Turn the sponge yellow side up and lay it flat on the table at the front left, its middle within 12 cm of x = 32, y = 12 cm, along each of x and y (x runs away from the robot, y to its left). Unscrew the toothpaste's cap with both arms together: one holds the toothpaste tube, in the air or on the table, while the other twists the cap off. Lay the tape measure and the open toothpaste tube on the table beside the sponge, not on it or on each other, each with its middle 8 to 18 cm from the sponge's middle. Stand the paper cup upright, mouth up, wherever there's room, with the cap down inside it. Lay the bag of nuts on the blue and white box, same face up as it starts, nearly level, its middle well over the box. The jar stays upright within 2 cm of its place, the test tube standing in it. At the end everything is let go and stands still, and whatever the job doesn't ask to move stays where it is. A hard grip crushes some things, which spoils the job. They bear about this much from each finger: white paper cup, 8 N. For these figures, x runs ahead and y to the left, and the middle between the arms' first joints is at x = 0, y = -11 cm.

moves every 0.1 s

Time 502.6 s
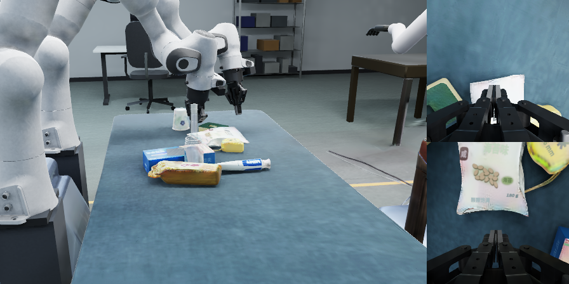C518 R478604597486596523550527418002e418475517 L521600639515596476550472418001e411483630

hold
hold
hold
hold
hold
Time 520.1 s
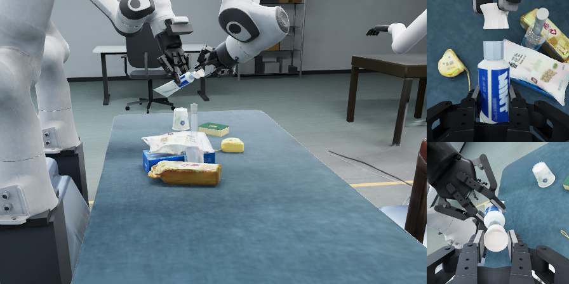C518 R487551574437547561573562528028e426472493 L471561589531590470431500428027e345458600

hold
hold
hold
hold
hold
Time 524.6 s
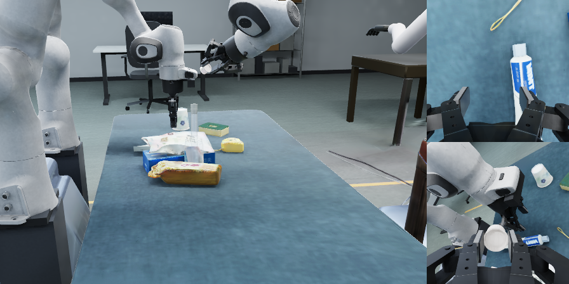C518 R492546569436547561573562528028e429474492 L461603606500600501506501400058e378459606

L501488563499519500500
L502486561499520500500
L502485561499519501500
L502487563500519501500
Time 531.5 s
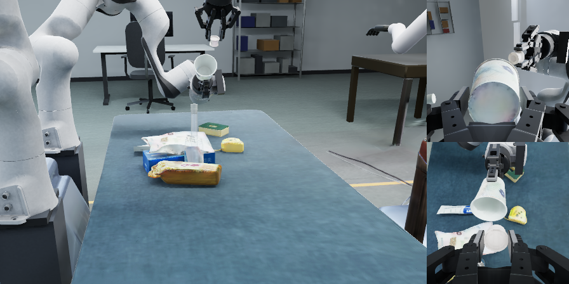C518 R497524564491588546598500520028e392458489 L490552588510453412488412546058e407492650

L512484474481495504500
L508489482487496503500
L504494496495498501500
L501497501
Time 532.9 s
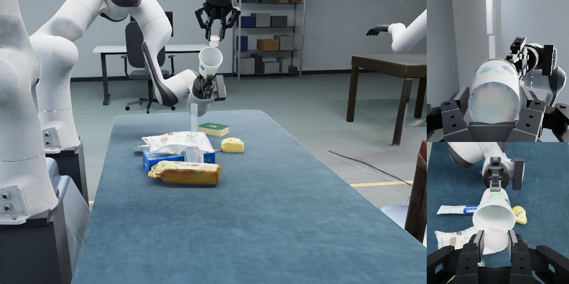C518 R497524564491588546598500520028e392458489 L493548582516440422488420559058e410496650

R497511508499501500490
R495522515499501499490
R493529519498501498490
R495527515
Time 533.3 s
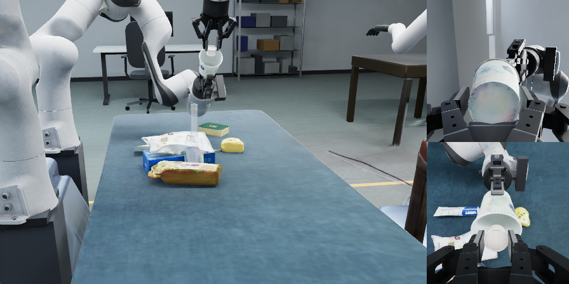C518 R495533570492589544598500519028e393458490 L493548582516440422488420559058e410496650

R498520510
R501509503
R500506503
R499502502501500499514
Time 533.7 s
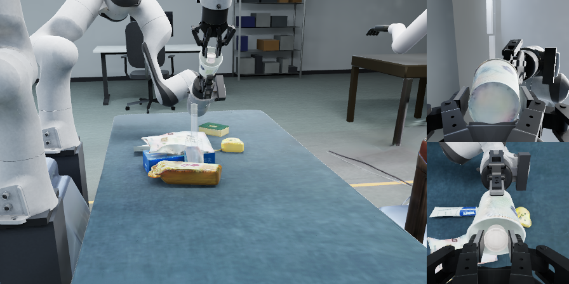C518 R494537571492590544598500518028e394458491 L493548582516440422488420559058e410496650

R500500501501500499508
R500500500501500500508
hold
R500498498
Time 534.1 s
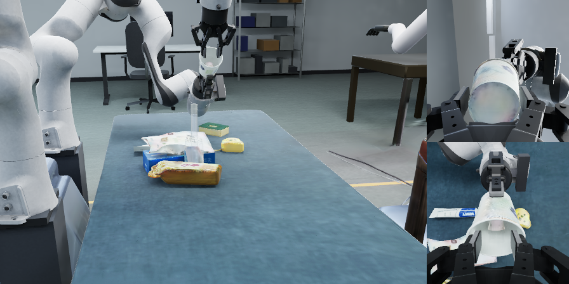C518 R495537572492589544598499518036e394458491 L493548582516440422488420559058e410496650

R500495497
R500492496
R500490496
R500495497
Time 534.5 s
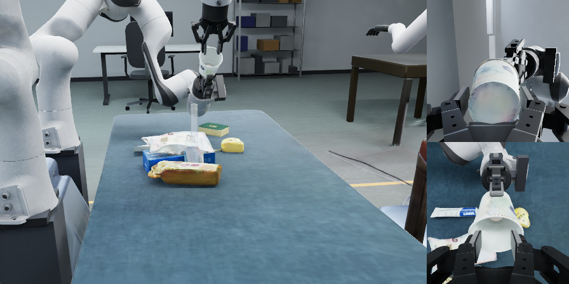C518 R495535570492589545598499518036e393458491 L493548582516440422488420559058e410496650

R500499499
R499501500
hold
hold
R499500503496500499540
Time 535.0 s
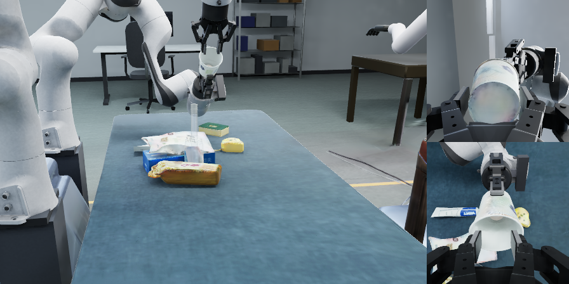C518 R495535570492589544598499519037e393458491 L493548582516440422488420559058e410496650

R499499506493500498540
R498498514487501497540
R498498517483501497538
R498499519480501497530
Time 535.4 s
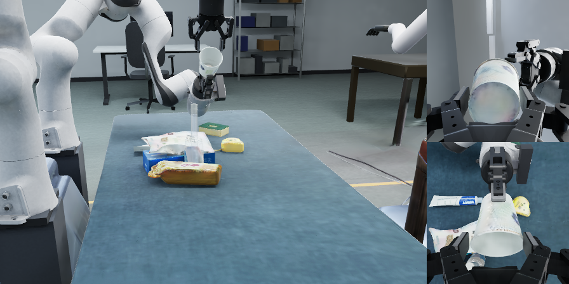C518 R493534575496597526598499519068e396459493 L493548582516440422488420559058e410496650

R499498518480501497522
R500502514483501497513
R500507513487500498505
R500517509493500499500
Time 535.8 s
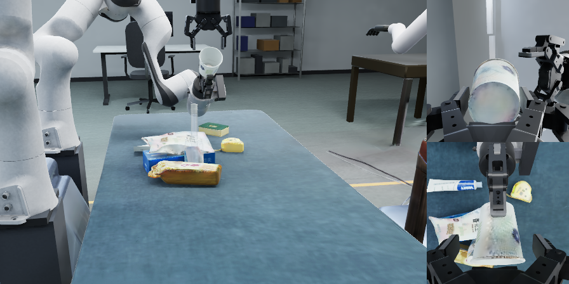C518 R492537582500600504598499519085e403462498 L493548582516440422488420559058e410496650

R501525506
R502526503
R501524503
R500515502
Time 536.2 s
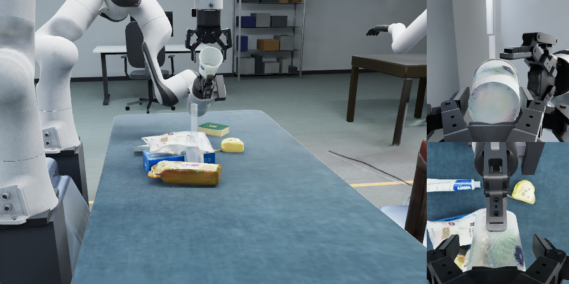C518 R492546583500600503598500519085e405463500 L493548582516440422488420559058e410496650

R500509501
R501502500500501499478
R501500500500501499478
R500500500500500500481
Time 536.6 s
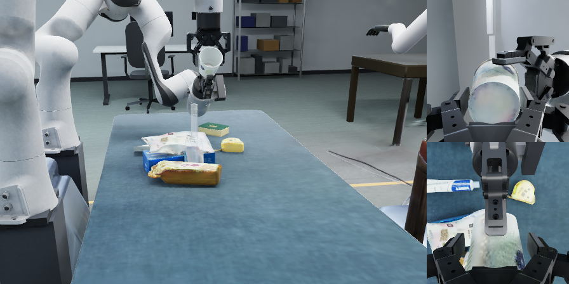C518 R492548583500600503598499518073e406463500 L493548582516440422488420559058e410496650

R500500500500500500490
hold
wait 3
R500499499
R500498497
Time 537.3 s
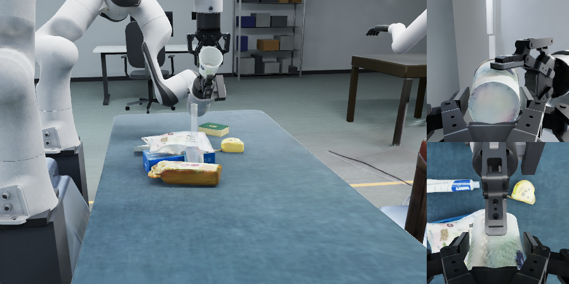C518 R493548583500600503598499518063e406463500 L493548582516440422488420559058e410496650

R501496494
R501494492
R501493491
R500493491
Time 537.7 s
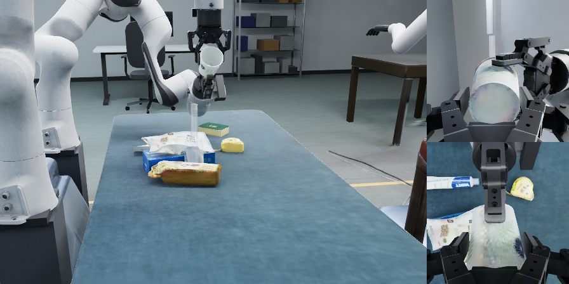C518 R493545580501600503598499518063e404462499 L493548582516440422488420559058e410496650

R501491487
R502489484
R504489481499500500500 L500500500500500500527
R505493481497500500500 L500499500500500500527
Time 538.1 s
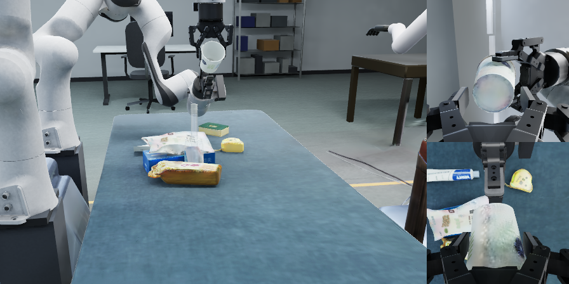C518 R495541574501600502598499517063e403461497 L493548582516440422488420559064e409496650

R511513481491501500500 L499503505500500500525
R517530480486502499500 L499507510500500500516
R523544483483503499500 L497516520503501500507
R524546484482503498500 L496521526507502499500
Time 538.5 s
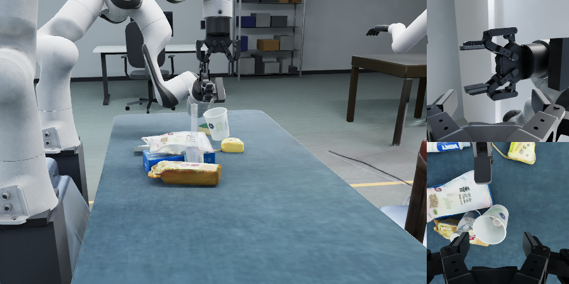C518 R501554565502598482599501514063e411465501 L492552587515442420488418556085e409497652

R524543483481503498500 L497522529516503497500
R524543482480503498500 L498521528522504496500
R525544482480503498500 L500520527527506495500
R525544483481503498500 L500520526528506495500
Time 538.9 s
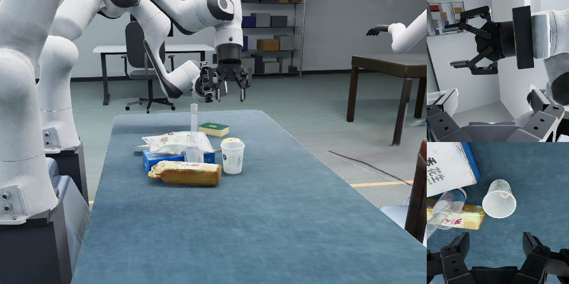C518 R511573557503589455600502510063e425476510 L492561599507471405485405528084e407494651

R525544483481503498500 L501523526528506495500
R525543483480503498500 L500524526528505496500
R525544484481503498500 L499523527527506496500
R524543484481504498500 L499523527528506495500
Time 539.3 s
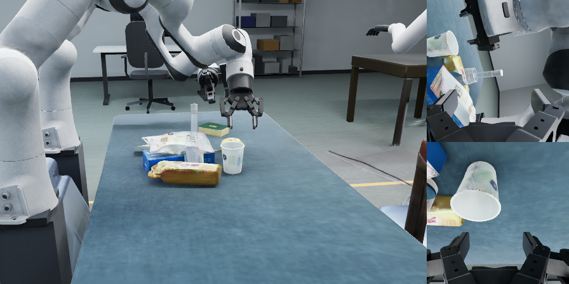C518 R520593549502574432600501505063e437494520 L492572611499511401479403489084e406488646

R520542487485503498500 L500522528528506495500
R516542492489502499500 L500522527528505495500
R508536497495500499500 L499522528528505495500
R503530499 L499523528528505495500
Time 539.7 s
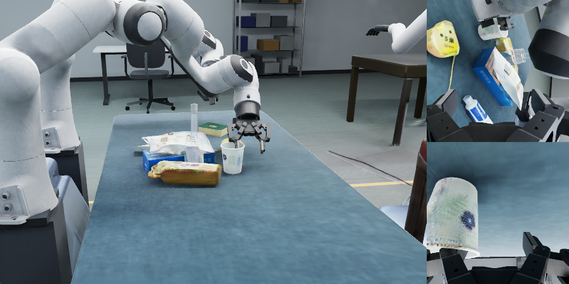C518 R525608546501564423600501502063e443512528 L492581624494550414470417454084e405483640

R500521501 L499523528528505495500
R500500500500500500500 L500500500500500500500
R500500500 L500500500500500500500
R499493501 L500505508
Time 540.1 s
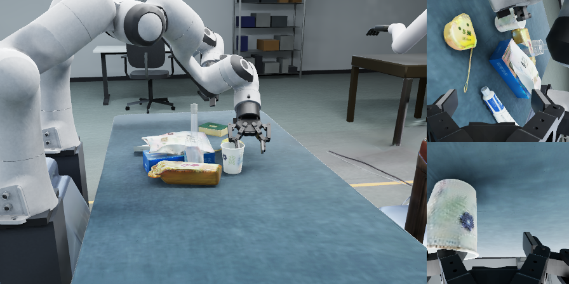C518 R525608546501564423600500502063e443512528 L492585628493561421466424444084e405481638

R499494500 L503504510508500499500
R499497500 L498493493
hold
hold
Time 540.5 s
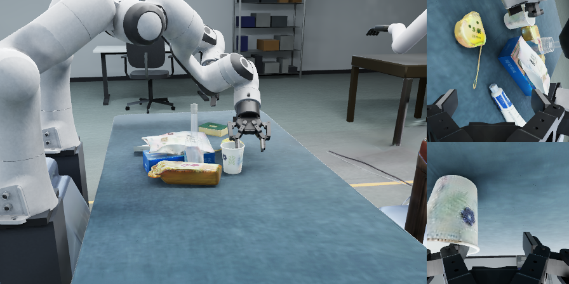C518 R525607546501564423600501502063e442511528 L492585629493563423466426442084e404480637

hold
hold
hold
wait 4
R500495500 L500504505505501499500
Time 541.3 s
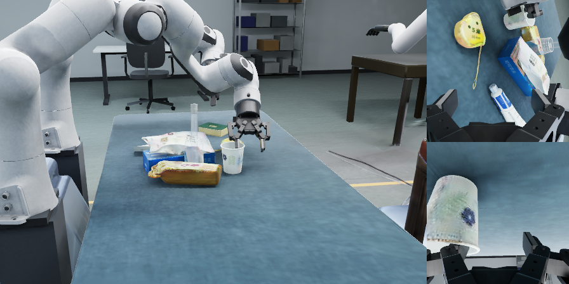C518 R525607546501564423600501502063e442511528 L493585629493564423466426442084e404480636

R500491500 L500508510510502498500
R500480500 L500515520520504496500
R499473500 L499519526527506496500
R498470500503500500522 L498522529530506495500
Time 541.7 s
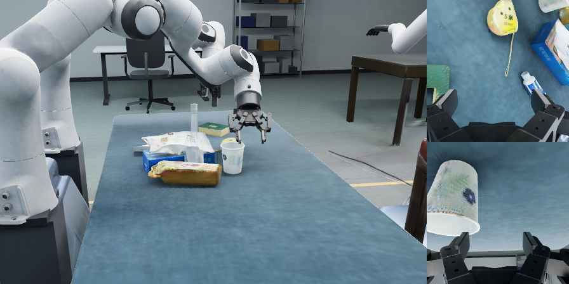C518 R525599547501564423600500502065e441506526 L493591638493584447458449425084e403476631

R496472500506500500522 L498522527529505496500
R493476499514499501519 L498523530529505495500
R491479499520499501511 L498522531529505496500
R488479499525499501500 L499526524525504496500
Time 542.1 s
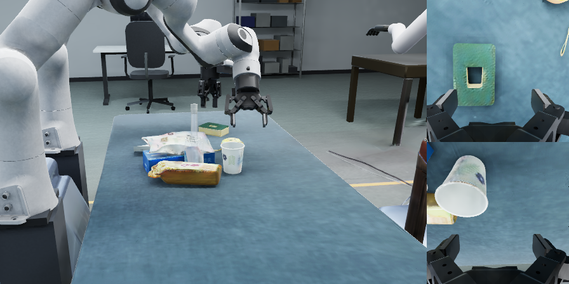C518 R523588547501580440600501503085e436491517 L493600650497599485450486415084e402473624

R486480499526499501500 L499531520521504497500
R486481501527499501500 L499531511511502499500
R486481501527499501500 L501526506503500500500
R487480501527498501500 L502512502
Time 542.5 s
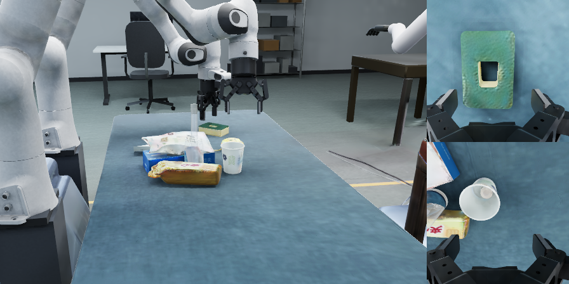C518 R518579548501597475600501504085e426474502 L492611654499600499448499415084e406475623

R486481502527498501500 L502503502
R488486502520499501500
R491491500513499501500
R495498503505499501500
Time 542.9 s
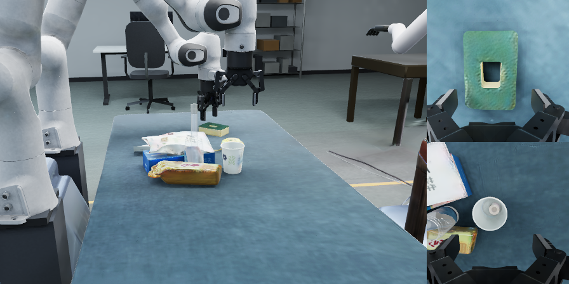C518 R515574549499600500600501506085e418467494 L492611654499600499448499415084e406476623

R498500502
hold
hold
hold
hold
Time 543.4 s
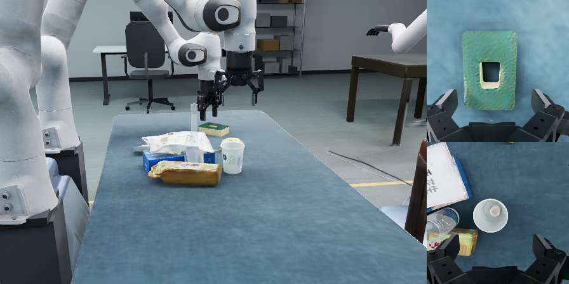C518 R515574549499600500600501506085e418467494 L492611654499600499448498415084e406476623

hold
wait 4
L501506502501501499500
L502513505
L502523505
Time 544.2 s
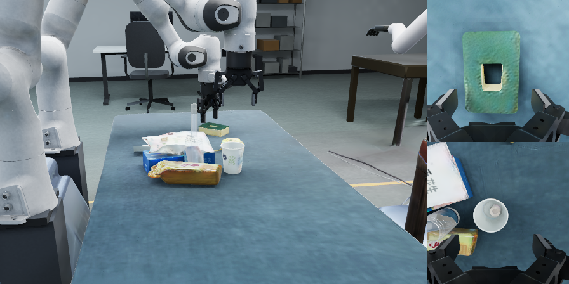C518 R514574549499600500600501506085e418467494 L493613654500600499447499415084e407477624

L501527503
L502519501501500499475
L501509501501500499475
L500500501501500500478
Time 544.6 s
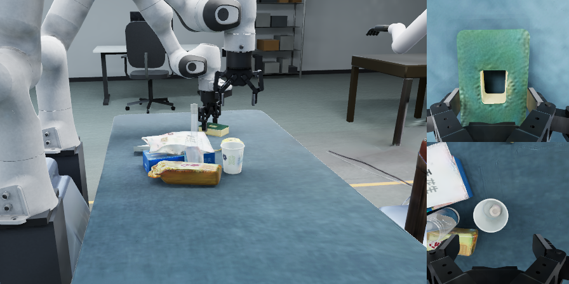C518 R514574549499600500600501506085e418467494 L493621655500600500447500415068e411481625

L499499501501500500487
hold
hold
hold
hold
